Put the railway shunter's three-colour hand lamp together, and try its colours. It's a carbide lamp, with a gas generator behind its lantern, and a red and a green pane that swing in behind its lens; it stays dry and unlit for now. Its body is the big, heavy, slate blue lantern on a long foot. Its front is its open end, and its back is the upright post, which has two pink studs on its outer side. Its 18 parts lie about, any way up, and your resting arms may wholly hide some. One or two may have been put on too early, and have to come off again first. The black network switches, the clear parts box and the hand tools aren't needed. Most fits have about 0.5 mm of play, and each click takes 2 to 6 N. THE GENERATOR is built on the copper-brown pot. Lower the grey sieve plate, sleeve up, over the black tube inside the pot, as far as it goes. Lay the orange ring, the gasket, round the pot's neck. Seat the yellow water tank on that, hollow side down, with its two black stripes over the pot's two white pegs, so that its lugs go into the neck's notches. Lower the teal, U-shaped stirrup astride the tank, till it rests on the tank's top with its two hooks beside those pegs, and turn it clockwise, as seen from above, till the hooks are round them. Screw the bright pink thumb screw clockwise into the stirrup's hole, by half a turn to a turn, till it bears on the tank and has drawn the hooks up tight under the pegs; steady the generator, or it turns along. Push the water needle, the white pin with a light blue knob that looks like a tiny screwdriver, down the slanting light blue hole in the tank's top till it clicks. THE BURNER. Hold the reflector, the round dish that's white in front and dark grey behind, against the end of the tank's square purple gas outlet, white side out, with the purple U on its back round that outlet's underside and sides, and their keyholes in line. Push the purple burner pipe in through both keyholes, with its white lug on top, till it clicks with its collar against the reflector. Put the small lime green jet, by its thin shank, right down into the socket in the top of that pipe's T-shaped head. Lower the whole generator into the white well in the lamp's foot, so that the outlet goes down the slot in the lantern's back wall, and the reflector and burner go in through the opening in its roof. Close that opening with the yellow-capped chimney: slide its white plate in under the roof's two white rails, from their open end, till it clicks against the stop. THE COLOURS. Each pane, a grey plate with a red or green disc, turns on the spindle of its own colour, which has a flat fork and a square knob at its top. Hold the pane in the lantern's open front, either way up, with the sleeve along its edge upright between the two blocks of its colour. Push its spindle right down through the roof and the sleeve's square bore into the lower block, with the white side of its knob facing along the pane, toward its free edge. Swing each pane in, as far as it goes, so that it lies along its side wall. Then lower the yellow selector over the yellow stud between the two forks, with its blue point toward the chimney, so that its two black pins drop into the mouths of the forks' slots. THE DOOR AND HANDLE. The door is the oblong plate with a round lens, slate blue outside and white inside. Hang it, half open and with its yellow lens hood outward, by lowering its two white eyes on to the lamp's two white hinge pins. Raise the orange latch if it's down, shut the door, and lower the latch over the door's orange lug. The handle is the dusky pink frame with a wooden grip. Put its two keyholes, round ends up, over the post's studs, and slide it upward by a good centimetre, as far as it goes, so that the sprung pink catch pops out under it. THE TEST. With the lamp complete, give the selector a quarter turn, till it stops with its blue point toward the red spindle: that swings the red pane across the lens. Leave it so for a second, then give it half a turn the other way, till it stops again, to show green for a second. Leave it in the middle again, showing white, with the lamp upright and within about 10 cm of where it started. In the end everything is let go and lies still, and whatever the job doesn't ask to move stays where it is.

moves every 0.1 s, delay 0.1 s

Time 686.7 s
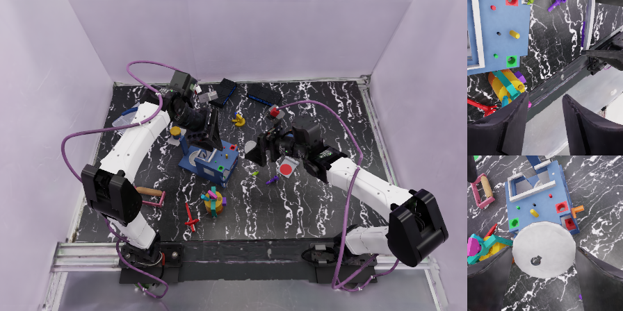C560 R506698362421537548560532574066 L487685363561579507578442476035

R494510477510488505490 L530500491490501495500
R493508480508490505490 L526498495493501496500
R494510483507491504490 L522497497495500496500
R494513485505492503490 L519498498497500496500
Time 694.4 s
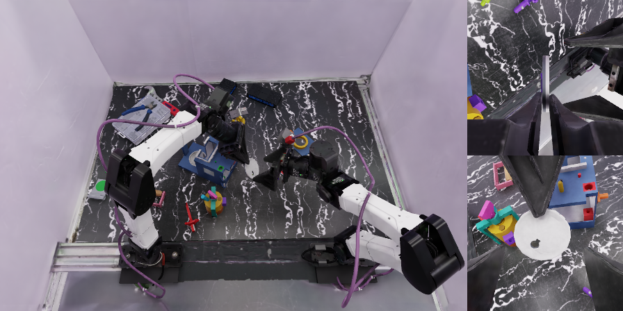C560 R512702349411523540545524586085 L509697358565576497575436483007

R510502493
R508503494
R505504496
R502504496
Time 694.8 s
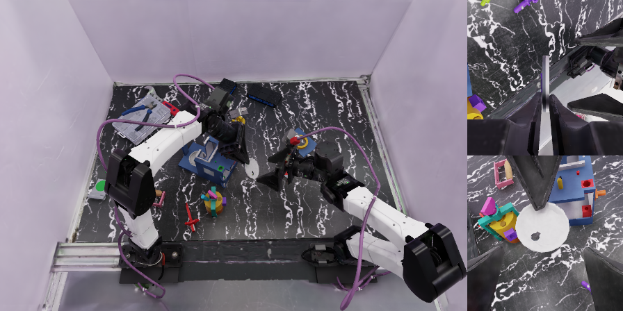C560 R515701348411523541545523586085 L509697358565576497575436483007

R501504497
R501503498
R501503498
R501503499
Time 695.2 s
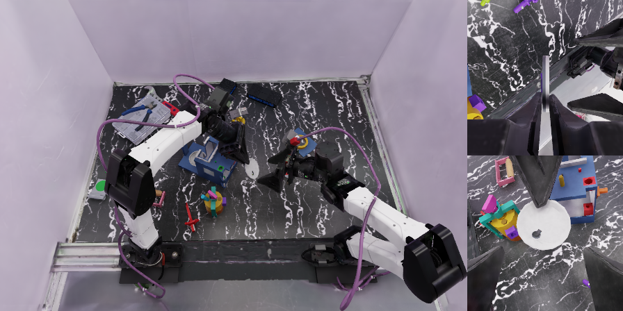C560 R515702348411523540545524586085 L509697358565576497575436483007

R500502499
hold
hold
hold
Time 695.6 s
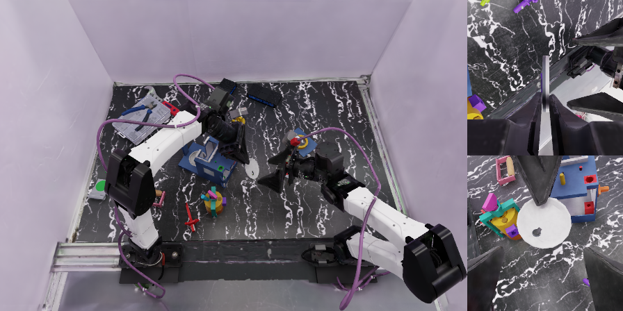C560 R515702347411524539544524586085 L509697358565576497575436483007

R508503503501497493460 L494491504502500500494
R517506507503494486460 L487482507504499500494
R518509509504491483463 L475476512508498501494
R514507510505488484490 L466470517513497500494
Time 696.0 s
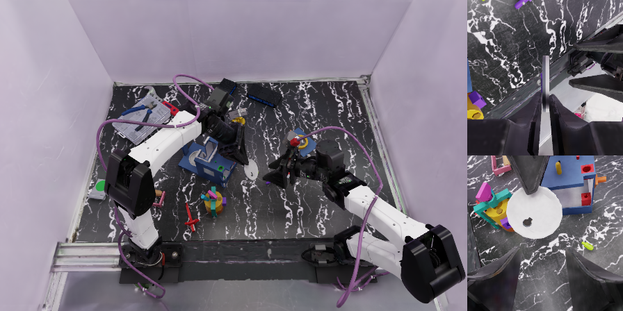C560 R519704348412530538545521587045 L508696357564577496575436484007

R509511505504486484494 L459468522517497500494
R509514502504485485500 L455472521518497502494
R508511503504485487500 L454478518518498504494
R508510503505484488500 L453484516517499505494
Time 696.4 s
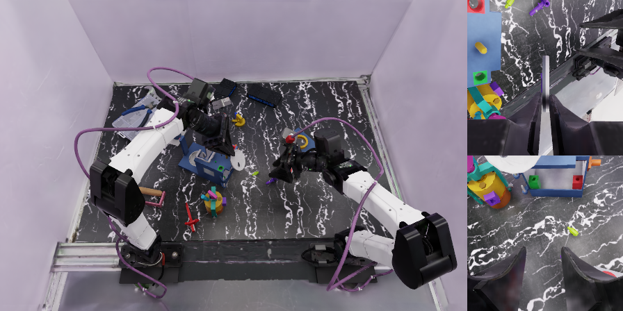C560 R524709351415543529537512592038 L496688362564576509576438481007

R507509504504483489500 L451488513517499506494
R507508503504482491500 L449493510516499508494
R507508502503481492500 L448497508515499509494
R507508501503480494500 L448499505515499510494
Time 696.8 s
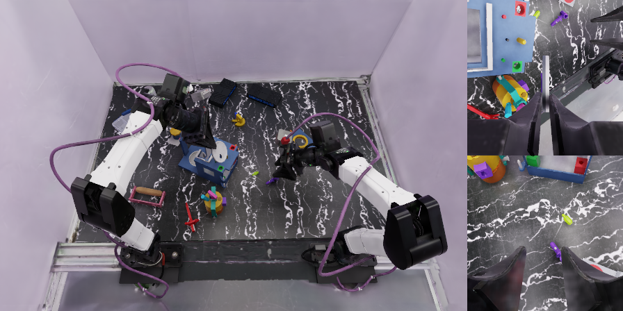C560 R528714353417552519525506597038 L482682365561576523579445474007

R505507500502480495500 L448501504515498511494
R505507499501479497500 L448502502514498511494
R504506499501479499500 L448502501514498512494
R503506499501479501500 L448503500514498513494
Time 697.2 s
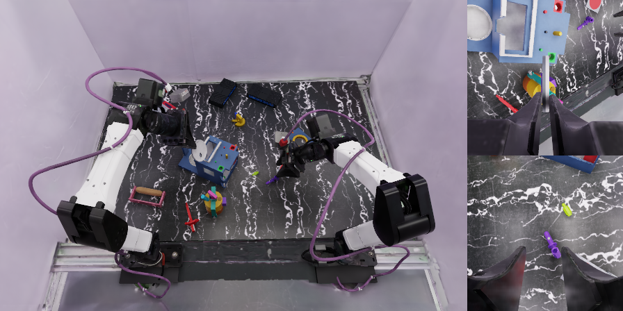C560 R531718355419558507511503599038 L469681365554576534584453472007

R503505498500479502500 L448506498514498514494
R501505497500479504500 L449508495513498516494
R500504497499479506500 L450509494512498517494
R500505496498480508500 L450510494512498517494
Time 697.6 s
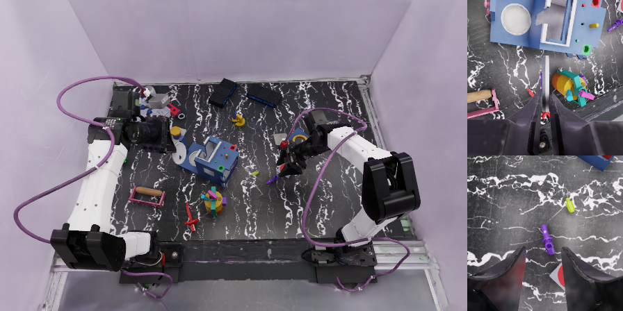C560 R533723358420559491490502599038 L452682362543576548590468471007

R500508496498482509500 L452513493511498517494
R499509496498484510500 L456515494509498516494
R498508495498487510500 L464514497508499515494
R497504497498489510500 L469510502508500513494
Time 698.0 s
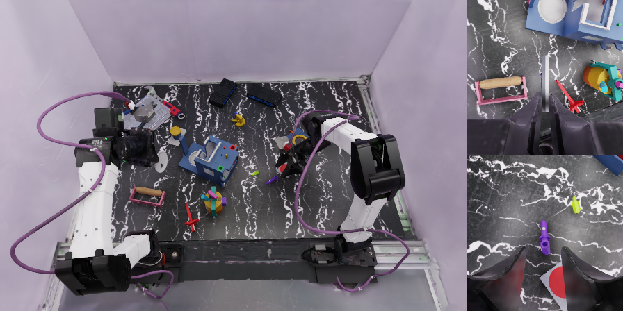C560 R535729359420556477473501596038 L439686356531577556595482473007

R496501498498492509500 L473509505507500512494
R496496498498495507500 L478508508506500510494
R496492497497498505500 L482508509506500508494
R496490497497499504500 L485507510505500507494
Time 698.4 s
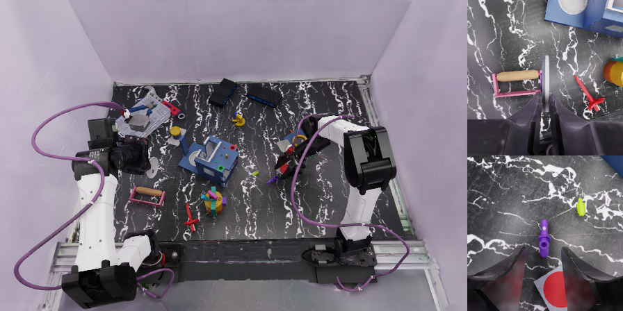C560 R535733359420552471465498594038 L434689354524577559596490473007

R496490498496500503500 L486507510505500506494
R496490498496501503500 L487505511505500506494
R497490498495501503500 L487506510504500505494
R497492497495501502500 L487505510504499505494
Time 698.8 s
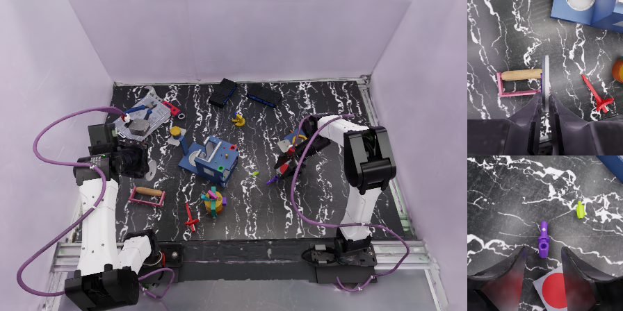C560 R534732359419551470463497593038 L432692353522577560596494473007

R498495497496501501500 L489503511504499504494
R500498498497501501500 L491500512504500504494
R500500498 L492498512504500503494
L492498512503500503494
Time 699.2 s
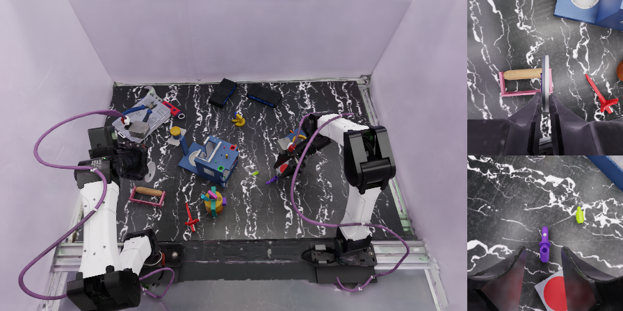C560 R533730358418548469464499593038 L431694352521577561596495473007

L492498512503500503494
L493499510502500503494
L495499508
L497499505
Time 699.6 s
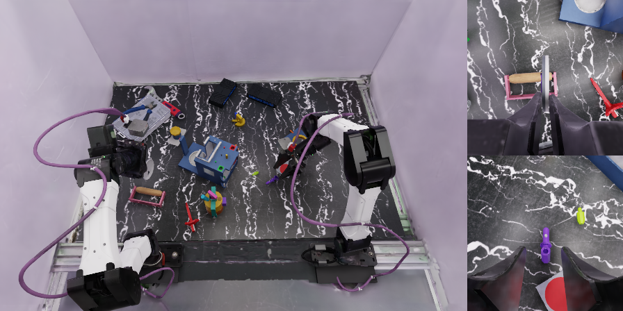C560 R533730358418547469464500593038 L429694355519576562596498473007

L499498502
hold
hold
hold
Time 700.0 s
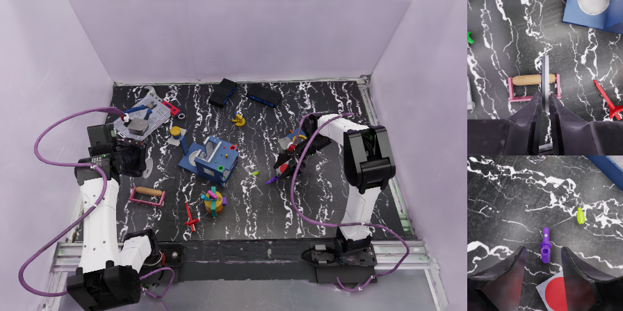C560 R533730358418547469464500593038 L429694355518576563596499473007

R501508500
R501514500
R501519500
R501521499
R500519499
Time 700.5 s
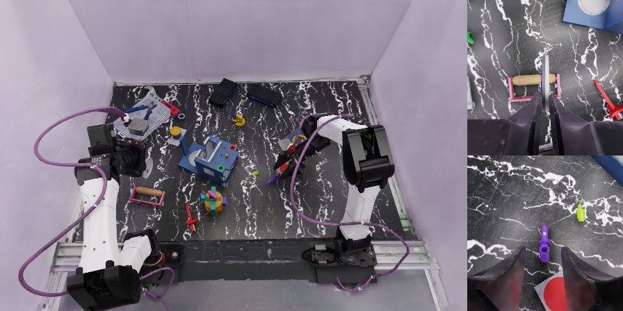C560 R533732359418547469465500594038 L429694355518576563596499473007

R500513500
R500511499
R500511499
R501512498
